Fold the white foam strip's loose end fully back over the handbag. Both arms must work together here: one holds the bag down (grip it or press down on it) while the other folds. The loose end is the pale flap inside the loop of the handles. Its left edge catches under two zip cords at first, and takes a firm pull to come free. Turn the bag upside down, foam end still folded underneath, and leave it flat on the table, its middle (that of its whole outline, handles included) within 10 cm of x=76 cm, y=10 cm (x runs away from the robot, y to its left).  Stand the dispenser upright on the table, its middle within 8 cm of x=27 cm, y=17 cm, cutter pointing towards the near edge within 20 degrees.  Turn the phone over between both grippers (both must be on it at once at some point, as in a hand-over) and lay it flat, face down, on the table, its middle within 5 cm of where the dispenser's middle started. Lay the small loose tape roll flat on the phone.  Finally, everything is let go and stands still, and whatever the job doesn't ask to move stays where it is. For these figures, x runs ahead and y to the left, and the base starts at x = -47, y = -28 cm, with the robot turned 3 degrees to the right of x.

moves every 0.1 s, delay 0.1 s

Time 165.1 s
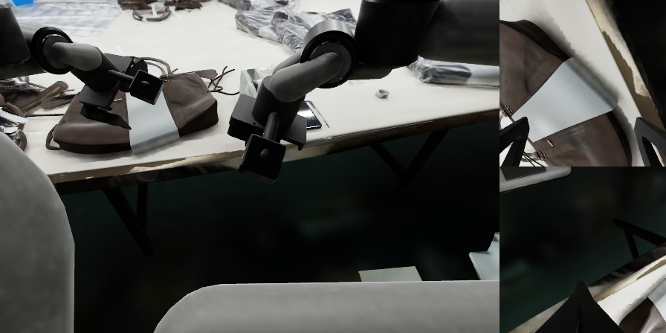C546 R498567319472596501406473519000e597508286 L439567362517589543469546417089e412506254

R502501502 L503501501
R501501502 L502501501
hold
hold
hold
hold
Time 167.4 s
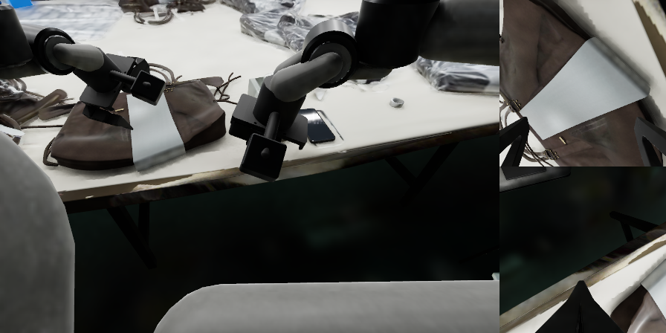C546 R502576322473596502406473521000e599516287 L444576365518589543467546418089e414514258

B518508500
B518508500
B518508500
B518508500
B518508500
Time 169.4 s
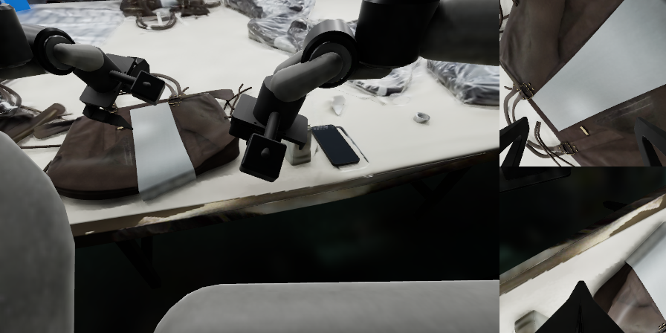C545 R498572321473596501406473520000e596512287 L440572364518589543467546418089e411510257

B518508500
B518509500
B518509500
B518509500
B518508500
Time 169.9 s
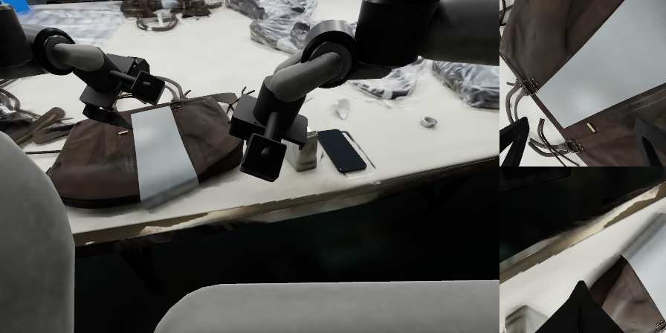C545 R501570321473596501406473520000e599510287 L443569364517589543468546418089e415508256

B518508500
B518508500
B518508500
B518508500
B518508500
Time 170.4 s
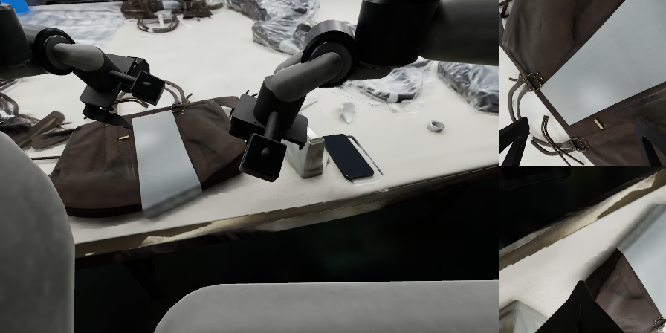C546 R503575324473596501406473520000e601515290 L445575367518589543467546418089e416514260

B518508500
B518508500
B518508500
B518509500
B518509500
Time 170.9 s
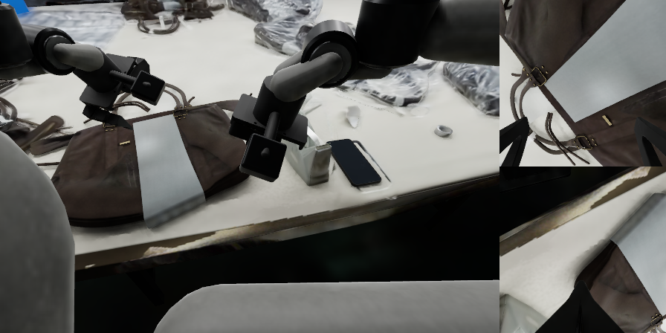C545 R505571321473596501406473520000e603512286 L447571363518589543467546418089e418510256

B518509500
B518508500
B518508500
B517508500
B517508500
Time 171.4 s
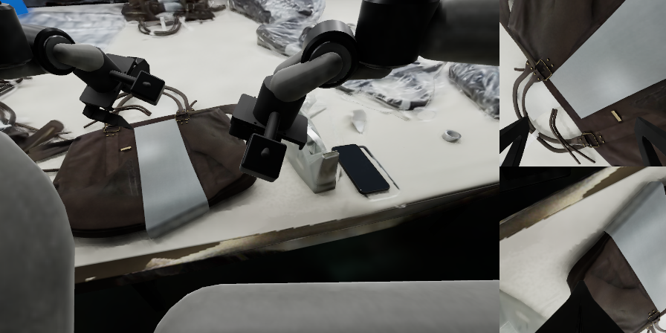C546 R498572319473596502406473521000e596512284 L440571362518589543467546418089e411510255

B517508500
B518508500
B518508500
B518508500
B518508500
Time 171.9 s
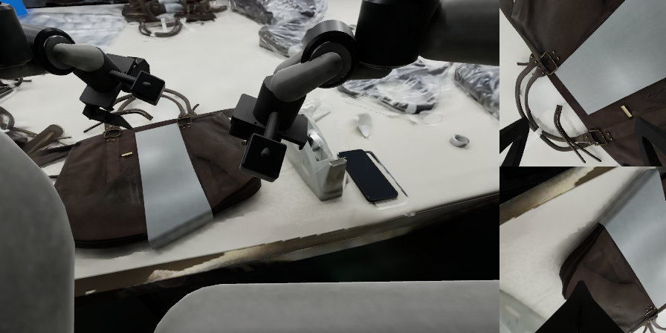C545 R499568323473596501406473519000e597508289 L440568365517589543469546417089e413507257

B518508500
B518508500
B518509500
B518509500
B518509500
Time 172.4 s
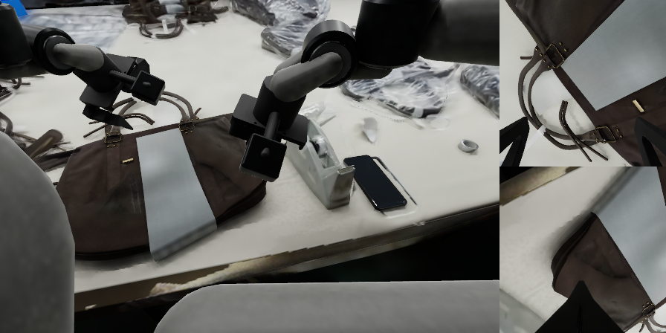C546 R499573321473596501406473520000e597514286 L441573364518589543467546418089e412512257

B518508500
B518508500
B518508500
B518508500
B518508500
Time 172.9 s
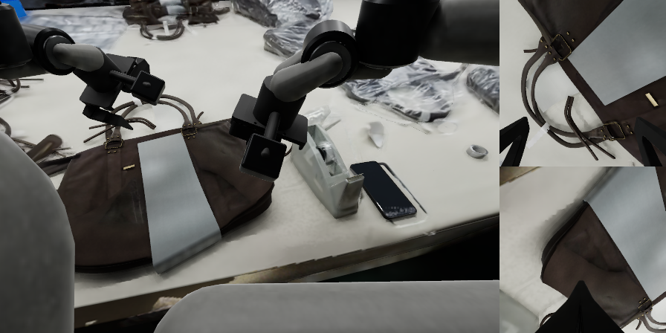C545 R497574320473596501406473519000e595514286 L438574362517589543468546417089e410513255

B518508500
B518508500
B518508500
B518508500
B518508500
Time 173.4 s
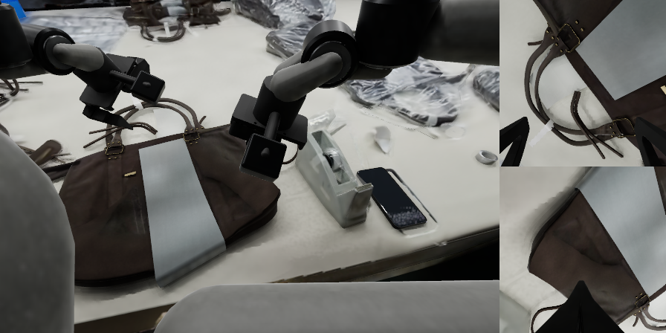C545 R500572321473596502406473521000e597512286 L442572364518589543467546418089e413510256

B518509501
B518509501
B518509500
B518508500
B518508500
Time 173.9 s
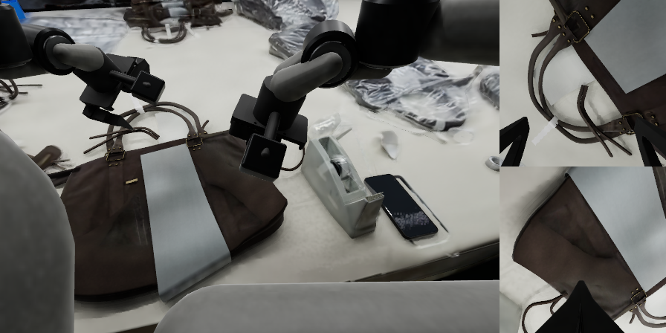C546 R501571320473596501406473519000e600512286 L443571362517589543468546417089e415510254

B518508500
B518508500
B518508500
B518508500
B517508500
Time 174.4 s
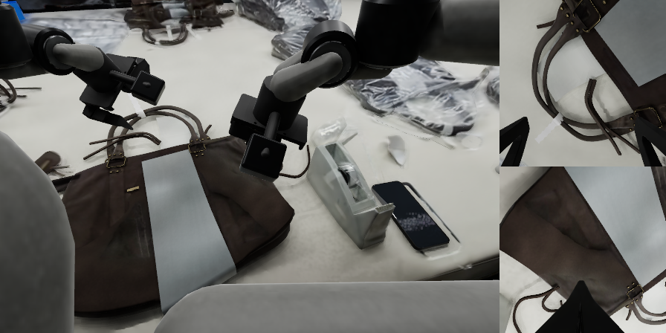C546 R498573321473596501406473520000e596514287 L440573364517589543468546417089e411512256

B517508500
B517508500
B518508500
B518509500
B518509500
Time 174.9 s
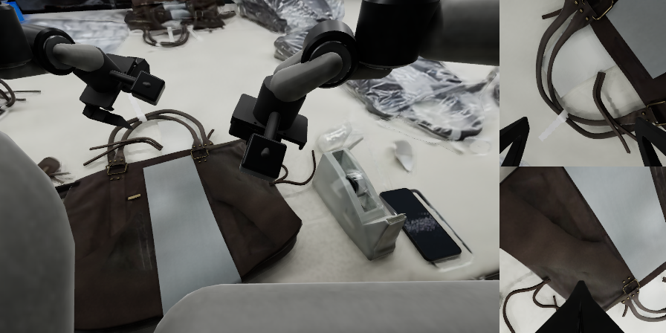C545 R499573320473596502406473521000e597513284 L441573363518589543467546418089e412511255

B518509500
B514506500
B509504500
B505502500
hold
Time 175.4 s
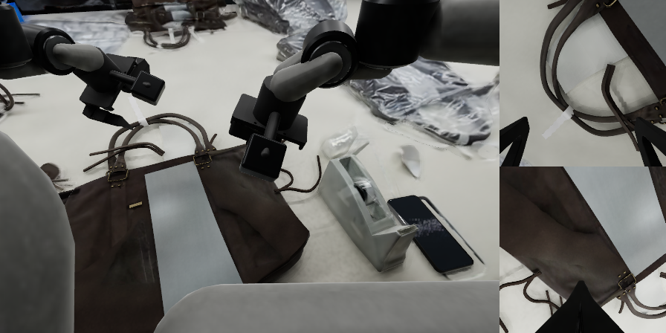C545 R499568321473596501406473520000e597509287 L441568364517589543468546418089e413507257

hold
hold
R498517502 L497508514503502498500
R495534503500499499500 L494515528507504496500
R492554504 L490527542510506495500
R489562503498498500500 L491533547510507494500
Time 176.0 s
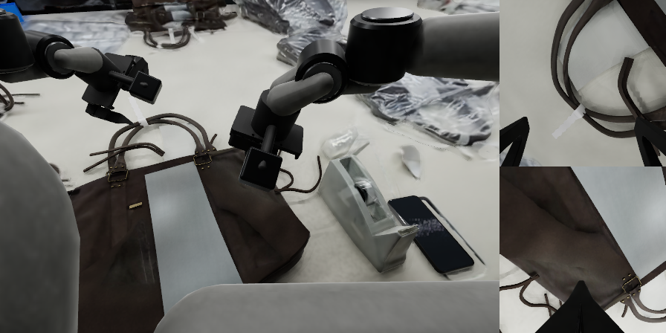C545 R499577323474596503405474519000e596512289 L438571372522584549466554423089e413512262

R491556502 L491536551511508493500
R492547501 L493536551511508492500
R494531500 L498539543509507493500
R496521499 L504542535507506494500
R498510498 L512539519503505496500
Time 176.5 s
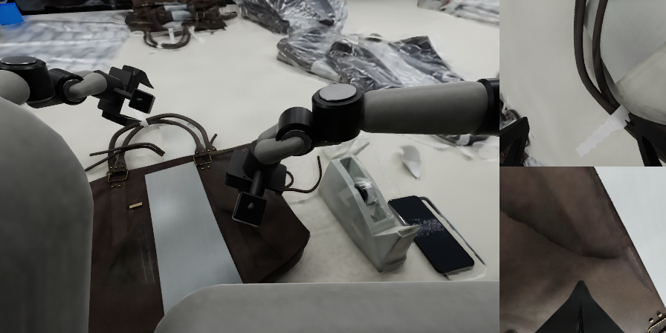C545 R496598324474596501405474518000e592524296 L431586396535571562463571439089e416532280

R499505499 L515535508501502497500
R500504499 L513518502
R500504499 L501506501
R500503499 L498498501
R500503499 L497496502
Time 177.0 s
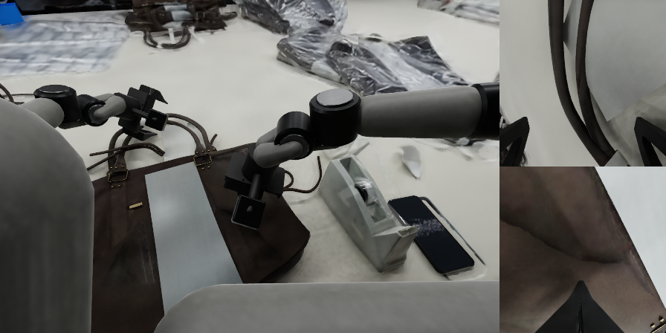C545 R495600324473596501405474518000e591525296 L436598399540569561464573442089e422543287

R500502498 L498497501
L498497501
L500498501
hold
hold
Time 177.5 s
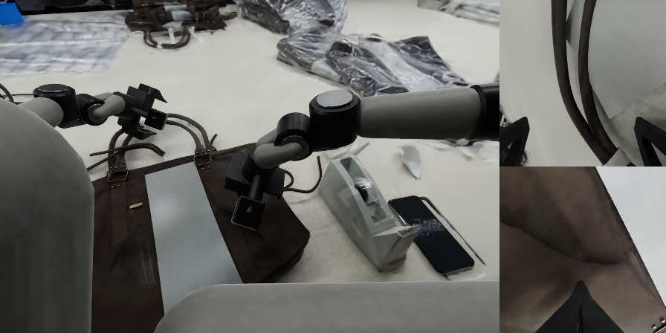C545 R495600324473596501405474518000e591525296 L435598399540568561464573442089e422542287

hold
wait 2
L500503500
L500505500
L499506499
L498507499
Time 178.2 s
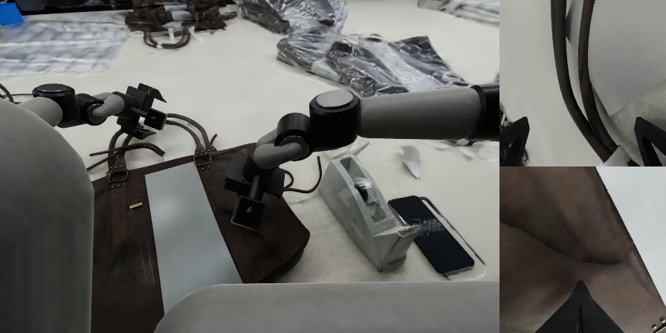C545 R495600324473596501405474519000e591525296 L435598399539568562464573442089e422542287

L499507500
L500508499
L503509498
L503509498
L502509499
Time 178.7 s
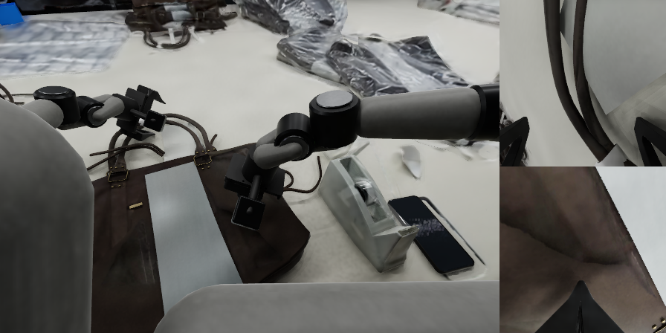C545 R495600324473596501405474519000e591525296 L434599400538568563464573442089e422543288

L501509499
L501511498
L501512497
L500500500500500500500
L500500500
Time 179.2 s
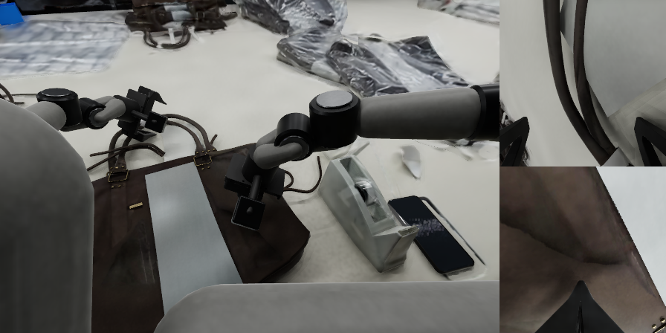C545 R495600324473596501405474519000e591525296 L434600401539567563464574443089e423544288

hold
L501503499
R500504500 L503502497498500500500
R500508500 L505502494497500500500
R500507500 L510503495
R500506500 L510504497
R500505499 L512504499
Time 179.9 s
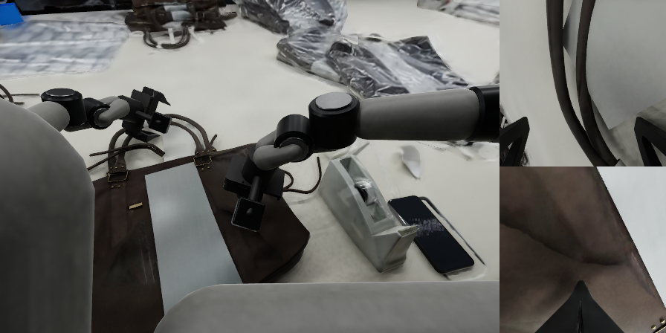C545 R495601324473596501405473518000e591526296 L437600400539568562464574443089e422544288

R501505499 L513504499
R501505499 L509504499
R501505499 L508503499
R501505499 L508499497502505503500
R501505499 L510496495506510507500
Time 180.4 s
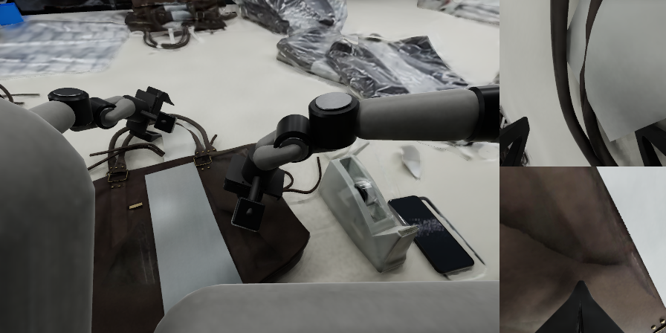C545 R495601324473596501405473518000e591526296 L440600400538568562463573443089e421543287

R500505499 L511491494511514509500
R501505499 L510488493514515509500
R501505499 L509486492515513507500
R501505499 L507486492514510505500
R501505499 L505485494511505500500
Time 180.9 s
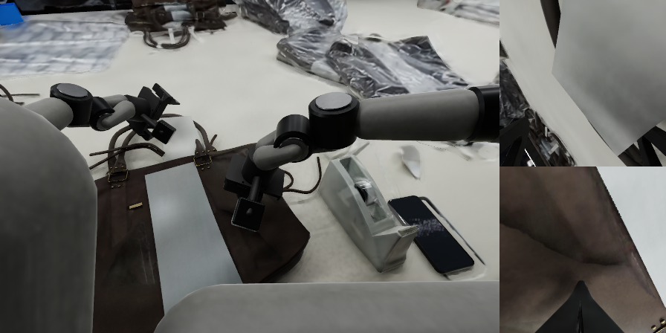C545 R495601324473596501405473518000e591526296 L443595397541561567441575468089e419541284

R501505499 L503484497509502496500
R501505499 L503480498506501495500
R501505499 L503478498504500495500
R501505499 L506470495502501495500
R501505500 L509465490500502495500
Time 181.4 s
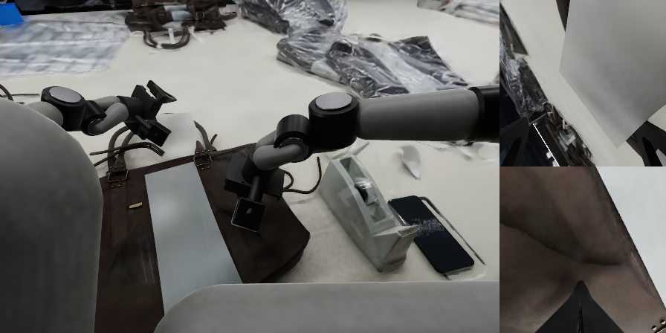C545 R495601324473596501405473518000e591526296 L443590394544553572443579477090e416538279

R501505499 L514455482491504492500
R501505499 L519448476482507488500
R501505499 L516458467480509494500
R501505499 L516468461481511500500
R501505499 L519482453486514504500
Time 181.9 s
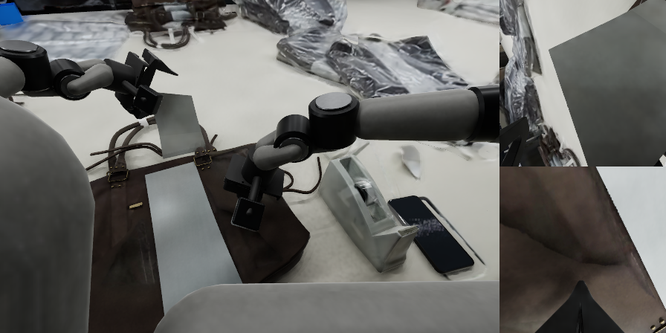C545 R495601324473596502405473518000e591526296 L451569383559560554451580465090e414526275

R501505499 L522487451492515505500
R501505499 L519497447496510503500
R501505499 L514503447498505502500
R501505499 L505514449
R501505499 L498520452
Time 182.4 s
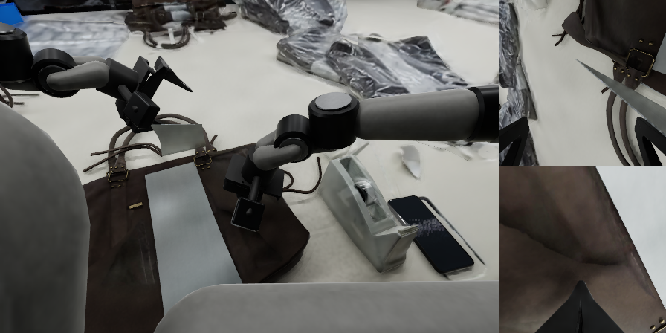C545 R495601324473596502405473518000e591526296 L463566358565568535441574467090e412515264

R501505499 L485514465
R501505499 L474503478
R501505499 L469491509501492500500
R501505499 L470485531501485500500
R501505499 L477495544502477499500
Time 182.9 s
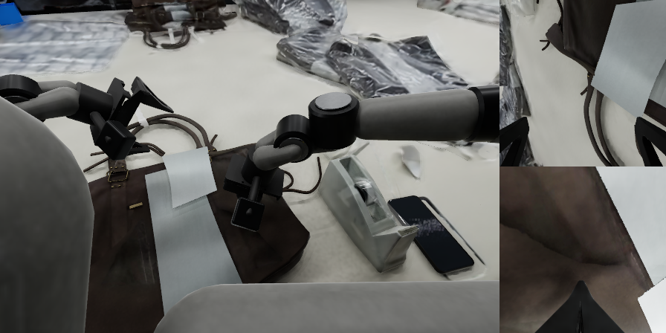C545 R495601324473596502405473518000e591526296 L454568349561568540443573463090e411508253

R501505499 L485511543502474498500
R501505499 L489521540502473498500
R501505499 L490522539502473497500
R501505499 L490521539502473497500
R501505499 L490521540502473497500
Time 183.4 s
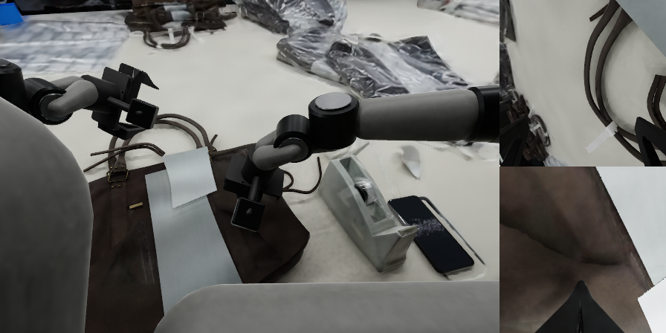C545 R495601324473596502405473518000e591526296 L443572371536563569466577446090e411513258

R501501501 L492522540502473496500
R501498503 L492522540502473496500
R500498504 L491526540504475496500
R500498504 L491527542508476496500
R500498504 L498535534514486497500
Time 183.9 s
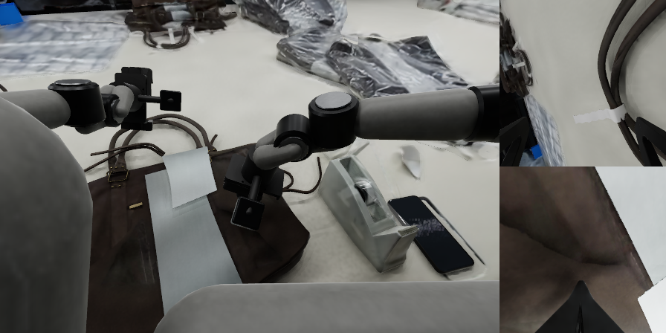C545 R495601324473596501405473518000e591526296 L435580392501556583497583444090e413526272

R500498504 L504541526519495499500
R501498504 L503543515513499499500
R501498504 L502541509505499499500
R500498504 L505525506
R500498504 L506513504
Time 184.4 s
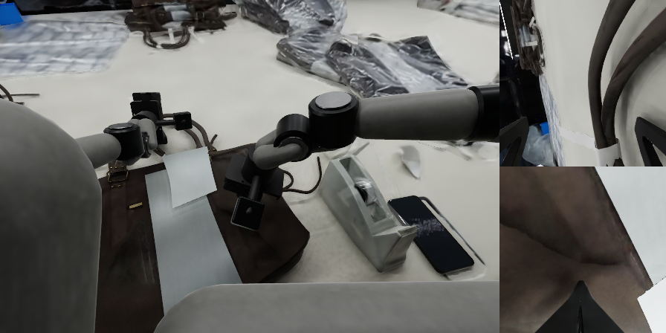C545 R495601324473596501405473518000e591526296 L433597402492537593502593463090e419545282

R501498504 L503509500e500512498
R501498504 L501507499e499509497
R501498504 L502508498
R501498504 L502507498
R500498504 L501506498
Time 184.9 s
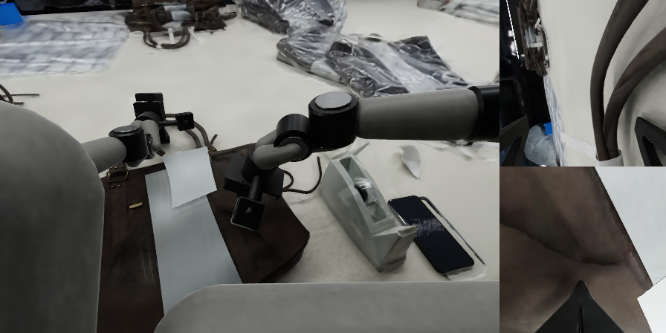C545 R495601324473596501405473518000e591526296 L434597403493534594502594466090e420549282

R500498504 L501506498
R501498504 L500505498
R501498504 L501505498
R501498504 L501504498
R500498504 L501504499
R501498504 L501504499
R501498504 L501504499
R501498504 L500501500
R500498504 L500499501
R501498504 L500498505
R501498504 L500498510
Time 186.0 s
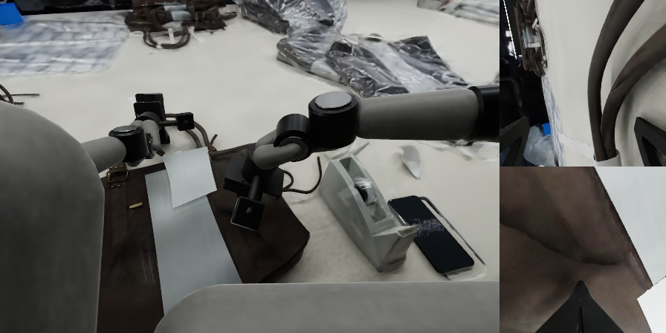C545 R495601324473596501405473518000e591526297 L434598403493536593502593464089e420549283

R501498504 L500498515
R500498504 L499498517
R502499504 L499497517
R500500500 L500500500500500500500 B500500500
L500500500500500500500
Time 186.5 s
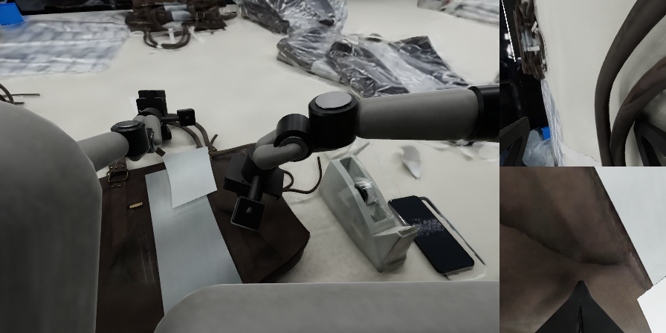C545 R495601324473596501405473518000e591526296 L435597408495537593502593463088e422550285

L503500492
L498497494
L496498497e498498498
L496497500
L496498500
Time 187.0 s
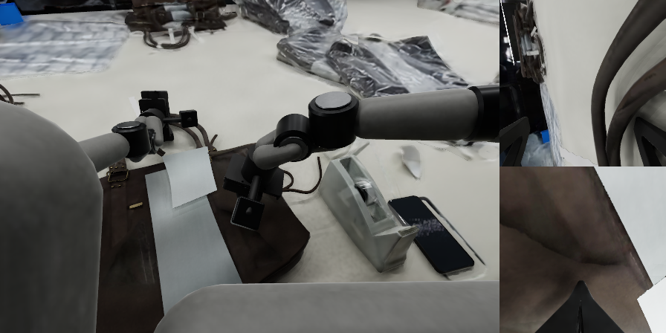C545 R495601324473596501405473518000e591526296 L437598406497537593502593463088e421550284

L496495500502497500500
L496493499503496500500
L495493502503497501500
L495493506
R502501501 L495492510
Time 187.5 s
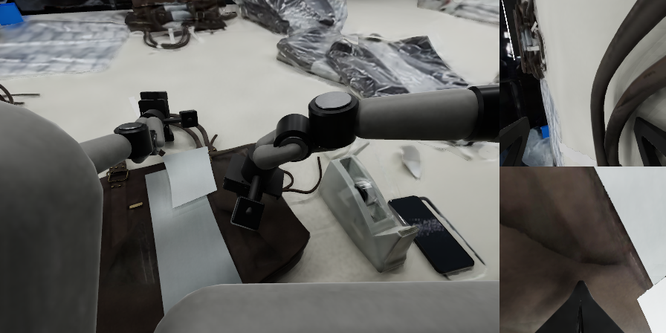C545 R495601324473596501405473518000e591526297 L436598406494536593503593464088e421550284

R503501500 L493493512
R502501500 L497493509
L499492509
L498489511503501500500
R504502498 L498487511505500500500e504508503
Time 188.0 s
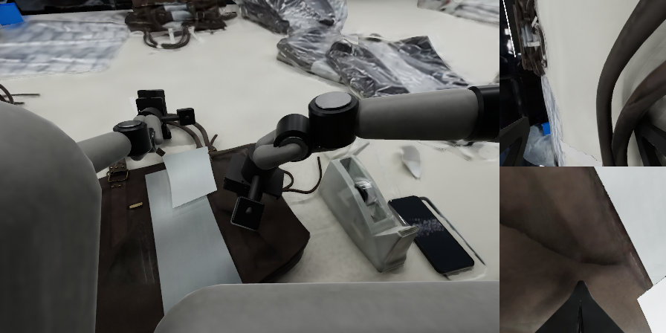C545 R495601324473596501405473518000e591526296 L434598409492536593503593464088e423551285

R506503496 L497485510507498501500e503509502
R506502495 L498483507508498501500
R506502496 L499480505508497501500
R505501497 L497476505508497501500
R505501497 L497475505509497501500
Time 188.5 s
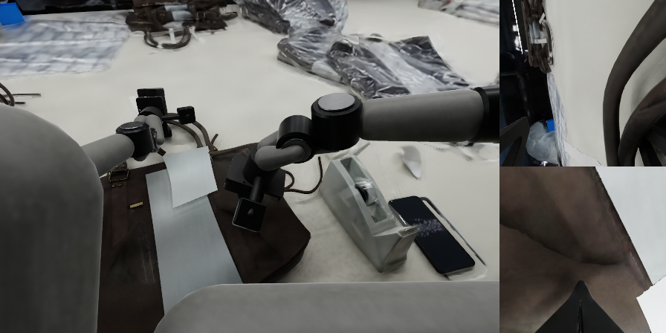C545 R495600324472596502406472518000e592525296 L433597410490531595503595469089e424554286

R505501497 L497475506508498501500
R504501497 L497474508508498502500
R504500497 L496473509508498502500e501506500
R504500497 L496471509508498502500e501507500
R503500496 L495472509507497501500
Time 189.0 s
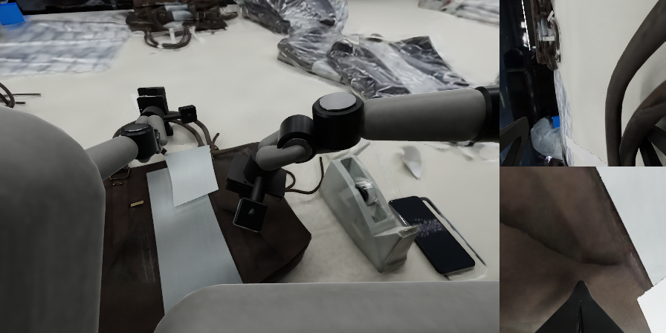C545 R496600324472596502406472518000e592525296 L434595410488526596503597474090e424556285

R503500496 L497473509507498501500
R503500496 L495472509508498502500
R503500496 L496472509508499502500
R502501496 L496474508507499502500
R502501496 L495474507506499502500e500501501
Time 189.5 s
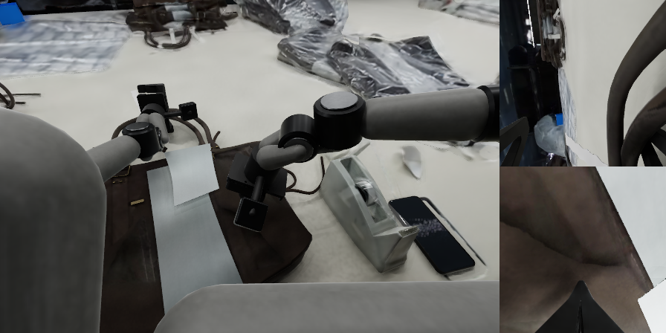C545 R496600324472596503406472518000e592525295 L434593411487523596504597477090e425558285

R502501496 L495475507506499502500e500501501
R502501497 L496477507506499501500
R502501497 L496477507505499501500
R502501496 L497478506505499501500
R502501497 L497481505504499501500
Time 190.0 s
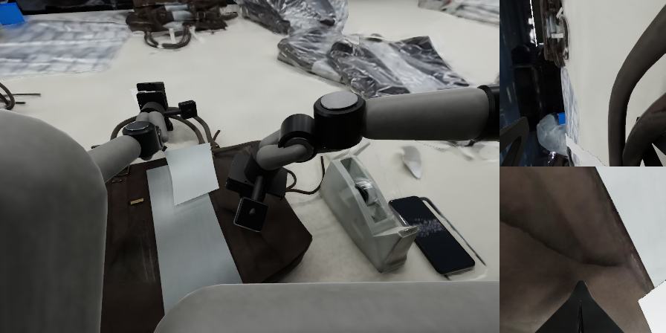C545 R496600324472596503406472518000e592524295 L434591412486522597503598479090e425559285

R502502497 L497483504504499501500
R502502497 L497484504504499501500
R502502497 L498486504503500501500
R503502497 L498487503503500501500
R502502497 L498487503503500501500
